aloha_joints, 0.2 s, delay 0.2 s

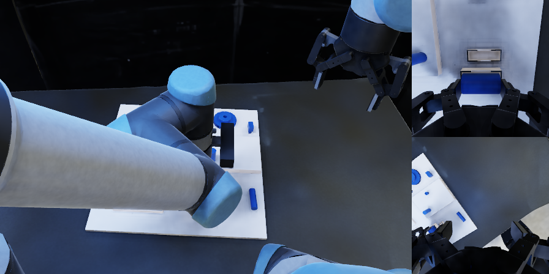R joints -204 -117 117 -90 -91 18, 326 -252 309, 0 -1 -100, -67 -74 1, 85. L joints -234 -83 134 -140 -90 45, 343 4 51, 0 0 -100, -99 16 0, 54. Camera -101 42 717, 65 -9 -75, -12 -99 2
[-4.088, -1.455, 2.332, -2.450, -1.570, 0.786, 0.64, -3.561, -2.048, 2.040, -1.566, -1.580, 0.319, 1.00]

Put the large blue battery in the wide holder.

[-4.088, -1.442, 2.338, -2.468, -1.570, 0.785, 0.23, -3.561, -2.048, 2.040, -1.566, -1.580, 0.319, 1.00]
